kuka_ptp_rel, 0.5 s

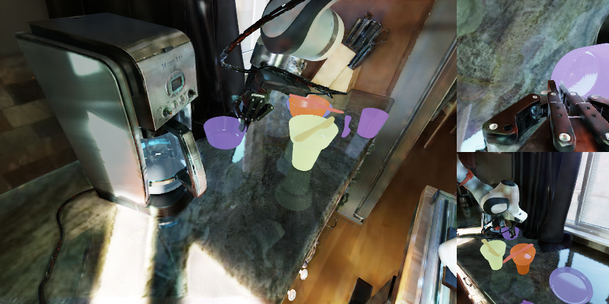R joints 9 9 -4 -126 24 144 16, 585 92 91, 15 25 -96, 47 84 29, 2. Camera 256 535 420, 52 -60 -61, -75 -66 1

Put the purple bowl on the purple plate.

PTP_REL {A1 -6.95, A2 -6.02, A3 -5.86, A4 5.04, A5 -2.75, A6 -13.59, A7 -8.08}
GRIP(0.2)
